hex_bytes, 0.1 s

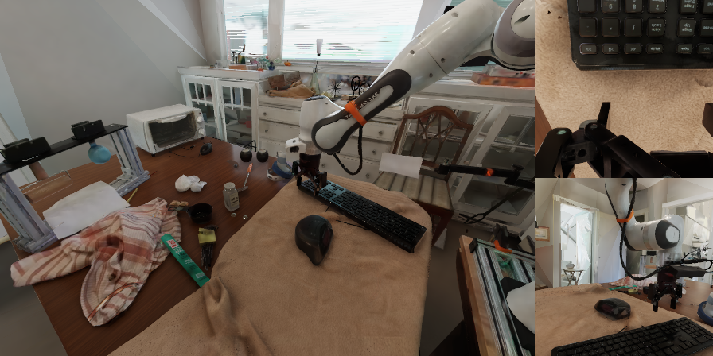R 152 487 691, 1 100 -1, 65 -2 -76, 84. Camera 544, 0 53 85, 100 0 0

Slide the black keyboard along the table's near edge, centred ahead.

7FD8048148008008000B1
